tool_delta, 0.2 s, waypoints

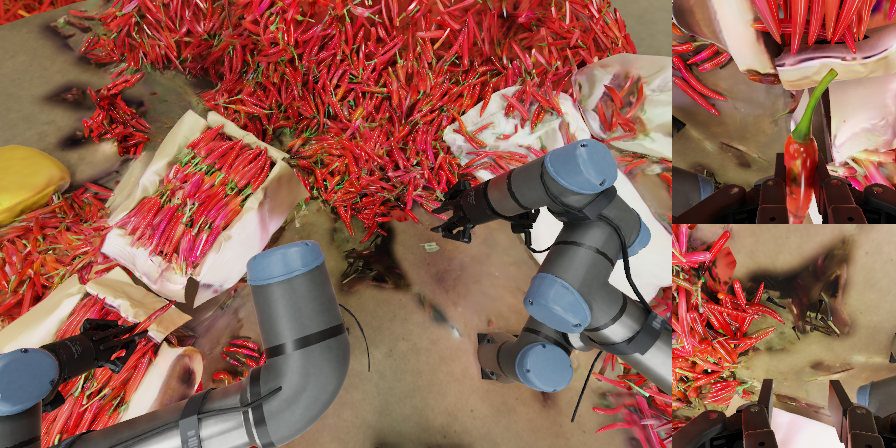R 230 638 215, -36 93 5, -14 0 -99, 40. L -455 696 -29, 27 91 30, -75 0 66, 19. Camera 1024, -1 95 31, 100 1 0

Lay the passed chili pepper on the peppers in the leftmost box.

R500500500500500500499 L577504474493500485499
